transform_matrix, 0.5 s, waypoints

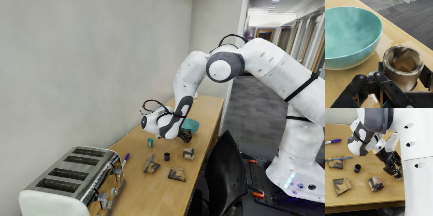R 486 -221 49, -49 -73 -48, -83 56 0, 55. Camera 240 706 607, 39 -85 -37, -90 -43 2
matrix: -0.272 -0.829 -0.489 0.486 -0.396 0.559 -0.728 -0.221 0.877 -0.004 -0.480 0.049; gripper: 0.055

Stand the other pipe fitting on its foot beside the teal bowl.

matrix: -0.251 -0.832 -0.495 0.487 -0.374 0.555 -0.743 -0.220 0.893 -0.001 -0.451 0.035; gripper: 0.022
